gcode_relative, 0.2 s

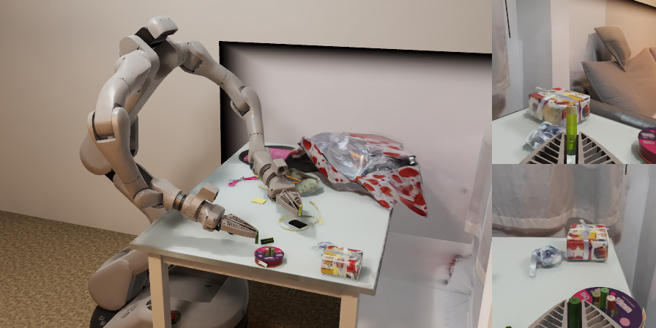R 488 -321 68, 95 5 -30, 6 -100 0, 9. L 592 -164 93, 63 -76 -17, -77 -64 0, 8. Camera 975 -1732 845, -32 88 -34, 94 34 0

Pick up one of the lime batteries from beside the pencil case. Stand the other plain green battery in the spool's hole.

T1 G91 G1 X17.0 Y-16.1 Z-1.7 A-0.2 B-0.1 C-0.9 S4.9
T2 G91 G1 X0.6 Y0.5 Z-0.5 A0.0 B0.0 C0.0 S4.7
